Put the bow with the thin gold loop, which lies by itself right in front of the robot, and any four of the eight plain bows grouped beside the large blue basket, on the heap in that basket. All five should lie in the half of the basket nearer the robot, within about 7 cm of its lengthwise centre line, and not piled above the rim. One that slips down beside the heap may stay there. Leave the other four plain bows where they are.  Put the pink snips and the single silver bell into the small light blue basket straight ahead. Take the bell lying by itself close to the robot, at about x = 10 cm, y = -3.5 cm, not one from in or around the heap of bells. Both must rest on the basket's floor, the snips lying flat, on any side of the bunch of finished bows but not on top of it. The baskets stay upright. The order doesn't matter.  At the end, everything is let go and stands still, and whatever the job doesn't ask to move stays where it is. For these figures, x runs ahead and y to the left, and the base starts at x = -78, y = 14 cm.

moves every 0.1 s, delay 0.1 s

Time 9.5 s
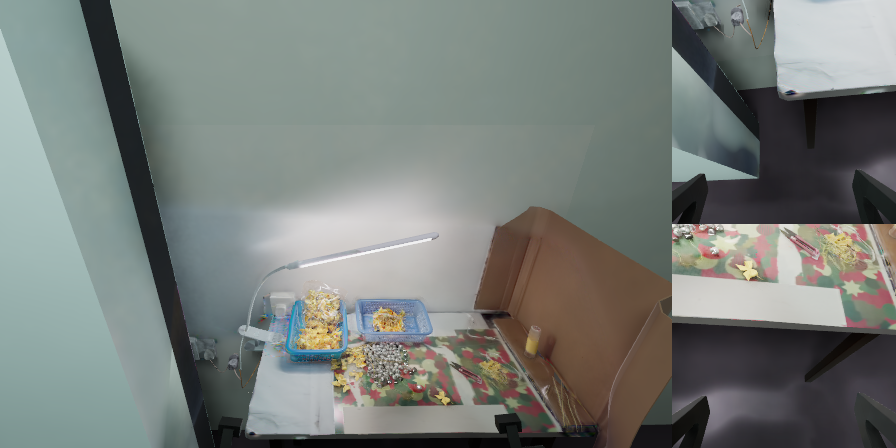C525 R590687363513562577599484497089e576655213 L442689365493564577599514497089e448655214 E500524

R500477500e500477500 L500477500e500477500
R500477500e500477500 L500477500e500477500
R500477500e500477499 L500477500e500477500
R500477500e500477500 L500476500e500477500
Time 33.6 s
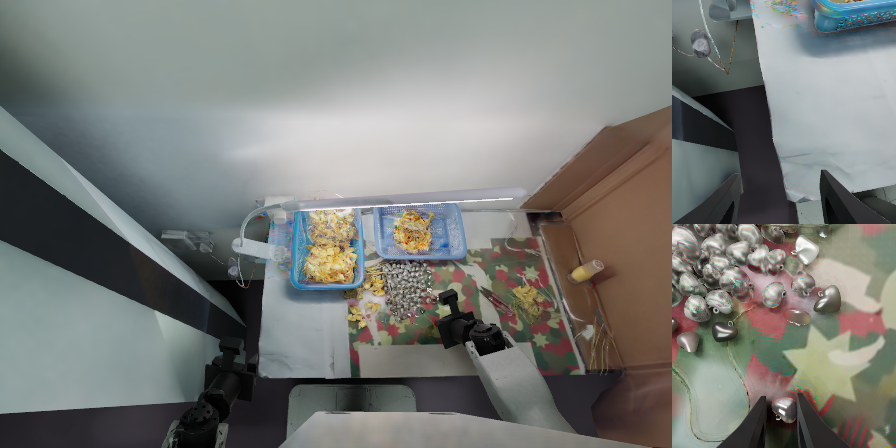C563 R572743296482591538594504535017e592641180 L445708269510577563599500484049e445618137 E500563

R506502501501501497494
R507502502501501497495
R507502502501501497495
R507502502501501497495
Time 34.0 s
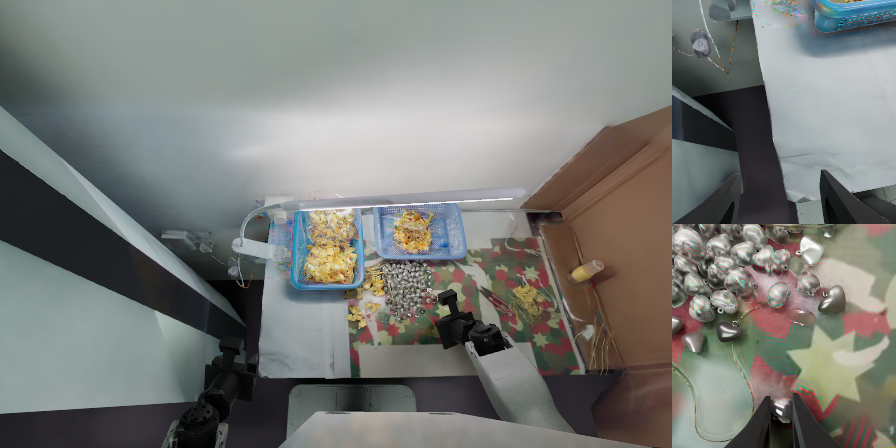C563 R571743295481590538593504535013e591641180 L445708269510577563599500484049e445618137 E500563

R507495501501501497506
R507487502501501497500
R505472501502500499500
R500460499503500501500
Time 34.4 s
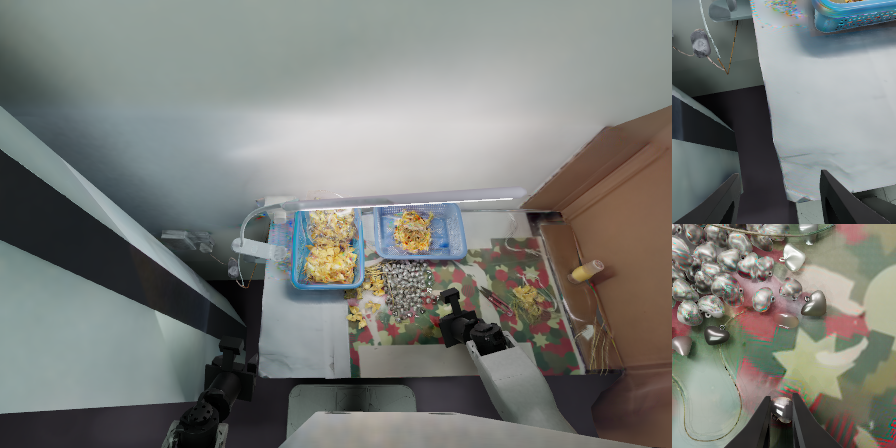C563 R573740297484590540594501534013e592641179 L445708269510577563599500484049e445618137 E500563

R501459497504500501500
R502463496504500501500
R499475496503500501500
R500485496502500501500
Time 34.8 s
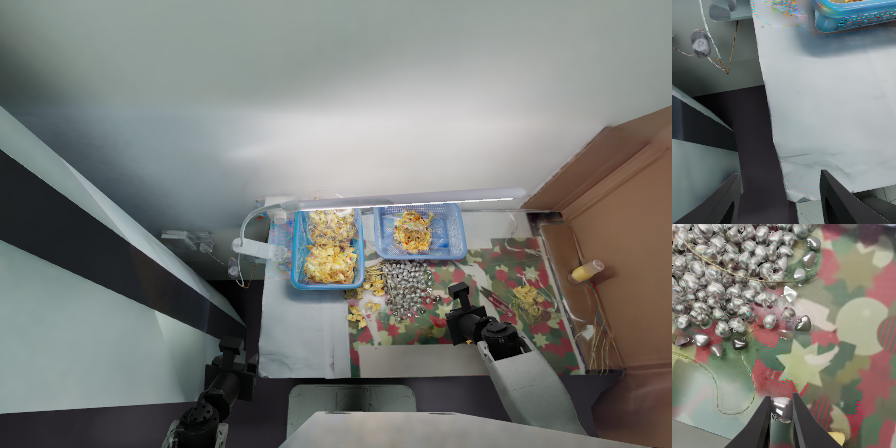C563 R573724297482587546594501535008e594638172 L445708269510577563599500484049e445618137 E500563

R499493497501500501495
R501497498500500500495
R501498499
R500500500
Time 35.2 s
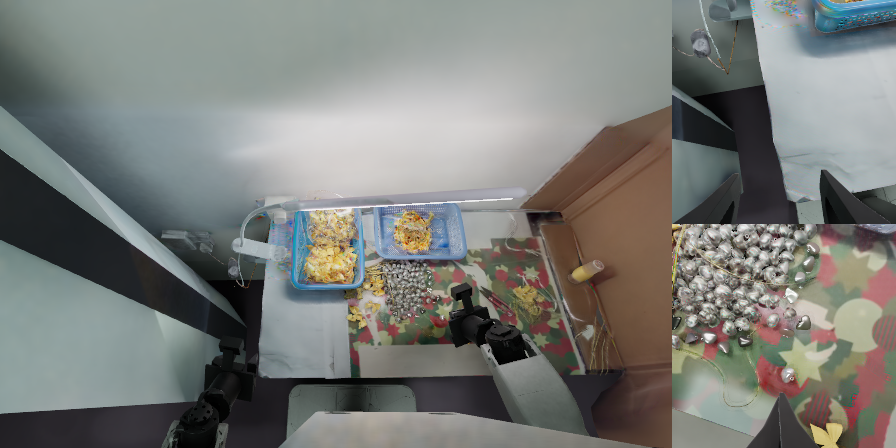C563 R573723296482587546594501534000e595637171 L445708269510577563599500484049e445618137 E500563

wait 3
R501514503498500499532
R501528506496500499532
R501536509494500498524
R501533513495500498505
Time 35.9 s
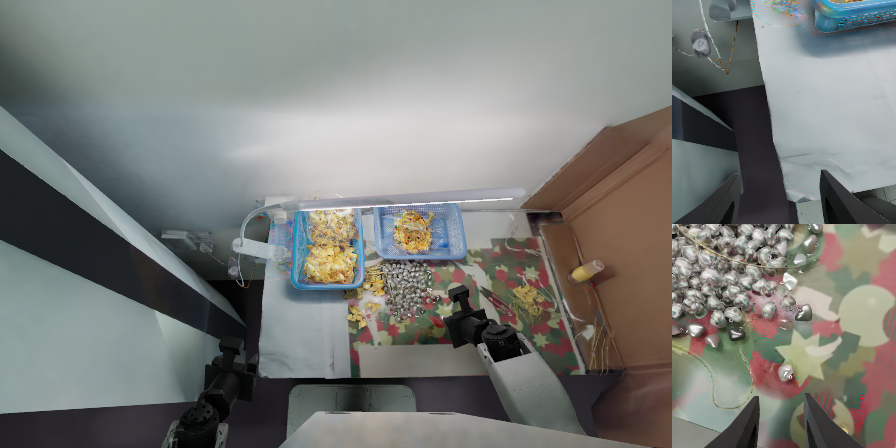C563 R575733297484589542594501534031e594639175 L445708269510577563599500484049e445618137 E500563

R499527510
R498522506
R498515502
R498512499
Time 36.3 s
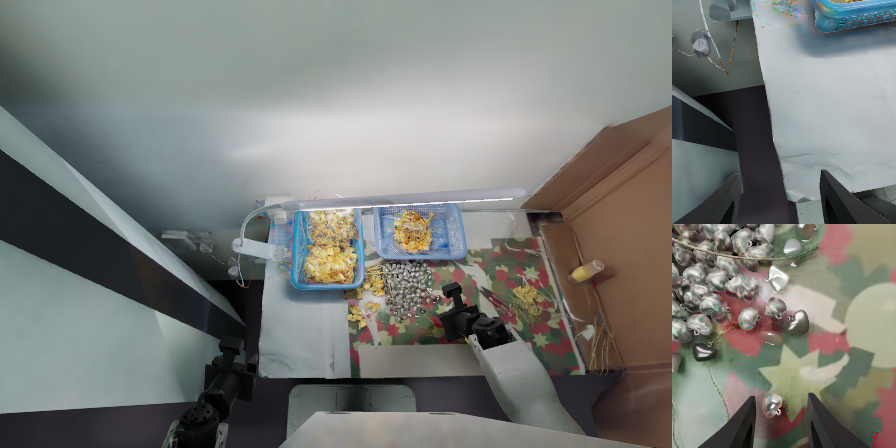C563 R575742299485590540594501534031e592642182 L445708269510577563599500484049e445618137 E500563

R498506500
R500500500 B500500500
R500500500
hold
